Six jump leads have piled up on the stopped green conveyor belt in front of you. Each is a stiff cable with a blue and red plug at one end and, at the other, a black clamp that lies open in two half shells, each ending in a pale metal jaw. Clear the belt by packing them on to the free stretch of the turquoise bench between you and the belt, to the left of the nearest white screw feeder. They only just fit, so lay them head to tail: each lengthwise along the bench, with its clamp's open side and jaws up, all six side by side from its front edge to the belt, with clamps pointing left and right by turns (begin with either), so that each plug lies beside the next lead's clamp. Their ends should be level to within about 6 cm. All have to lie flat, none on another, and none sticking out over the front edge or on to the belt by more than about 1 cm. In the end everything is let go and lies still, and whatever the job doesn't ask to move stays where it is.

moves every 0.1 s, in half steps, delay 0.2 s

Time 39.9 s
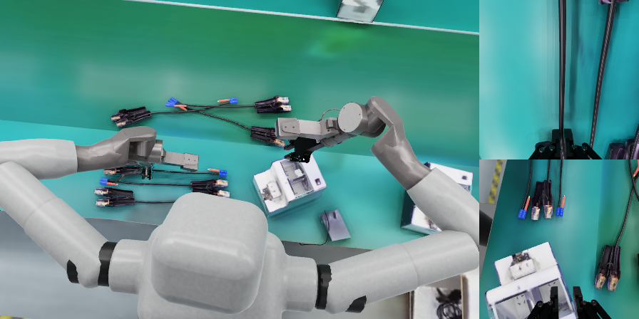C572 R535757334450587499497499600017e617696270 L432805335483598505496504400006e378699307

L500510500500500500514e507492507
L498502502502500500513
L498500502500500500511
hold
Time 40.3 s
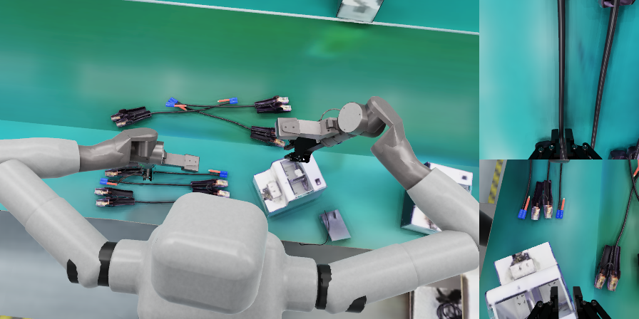C572 R535757334450587499497499600017e617696270 L432807335483598504496504400011e379700308

hold
hold
hold
hold
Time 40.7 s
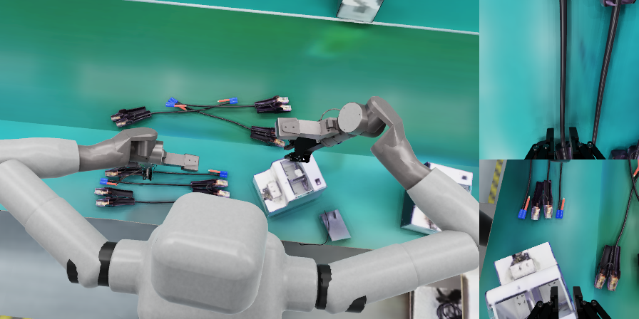C572 R535757334450587499497499600017e617696270 L432807335483598504496504400017e379699307

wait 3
L509462505500500498500
L519424510500498496500
L535428529503498492500
L546452540503498490500
L550472541501498490500
L553480545501500492500
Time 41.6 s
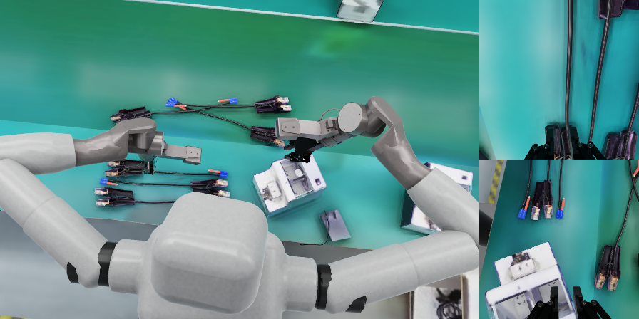C572 R535757334450587499497499600017e617696270 L436797337487599503497503400017e380694308

L554488541499498492500e535492533
L554492541499498492500
L553494545501498492500
L555496543501498490500
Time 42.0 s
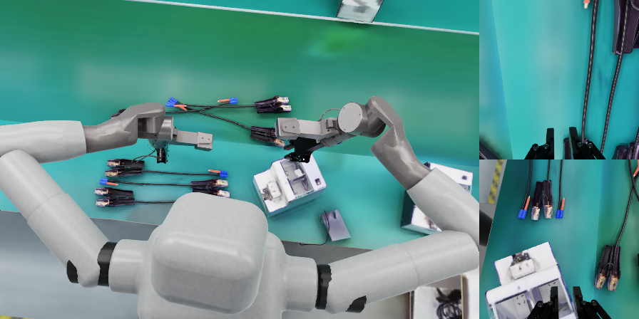C572 R535757334450587499497499600017e617696270 L447793345493600502499502400017e385693313

L554498541499498490500
L553496543499498492500e541496528
L554496541499498492500e543494526
L551496543501498492500
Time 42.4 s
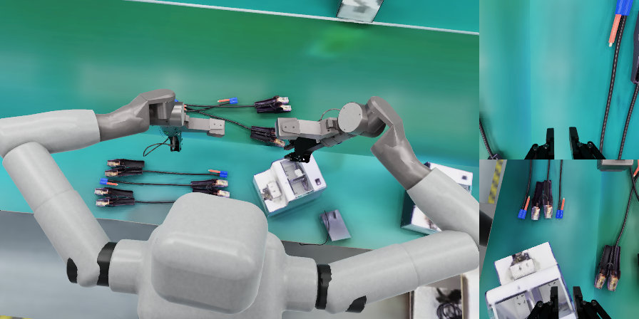C572 R535757334450587499497499600017e617696270 L458792353499600502500502400017e392694318

L553496543501498492500
L554498541501498492500
L556498538499498492500
L554498539499498490500
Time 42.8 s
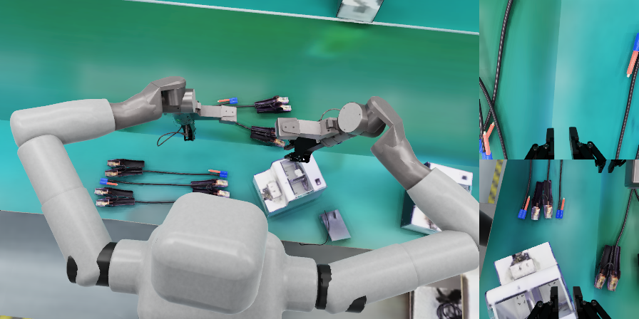C572 R535757334450587499497499600017e617696270 L468792362505600502501502400017e400694323

L554498541499498490500
L552498539499498492500e546502517
L554498539499498492500e548502515
L550496541501498492500
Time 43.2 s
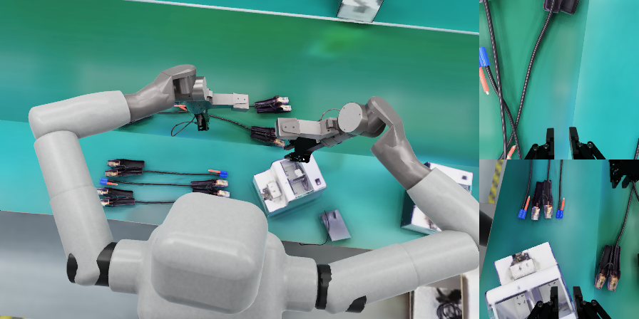C572 R535757334450587499497499600017e617696270 L479791370511599502503501400017e408696327

L550498541499496492500
L554498539499496490500
L556498540499498490500
L554498539499498492500
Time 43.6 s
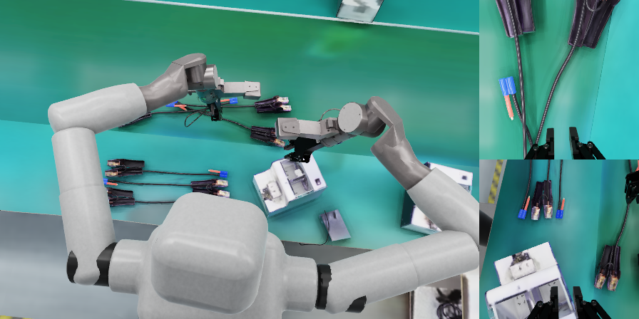C572 R535757334450587499497499600017e617696270 L489791378517599502504501400017e417697330

L550498537499498492500
L541498530499498492500
L533500525499498494500
L519500512
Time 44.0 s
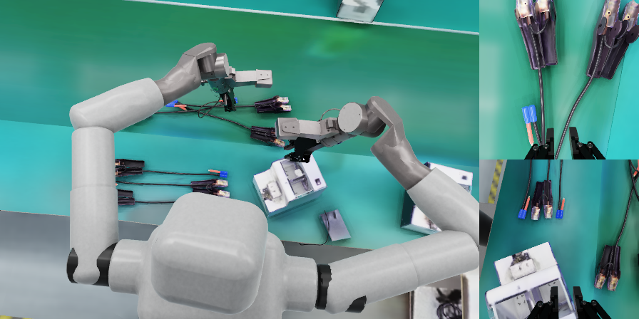C572 R535757334450587499497499600017e617696270 L499790385522597502505500400017e427700331

L517500510
L517500512500498498500
L517500510
L513500509500500496500
